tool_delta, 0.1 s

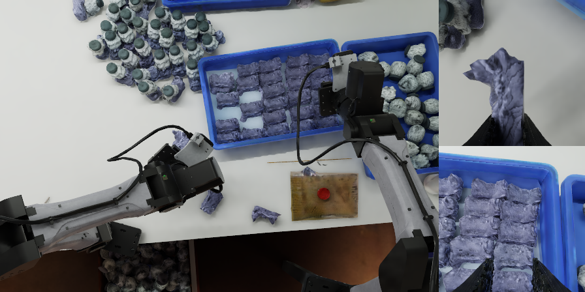R 263 813 321, -4 76 65, 98 -9 18, 32. L -106 853 169, -9 79 60, 69 49 -54, 18. Camera 952, 0 98 21, 100 0 0

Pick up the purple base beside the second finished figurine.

R493456488515488505501 L502502487506502519486
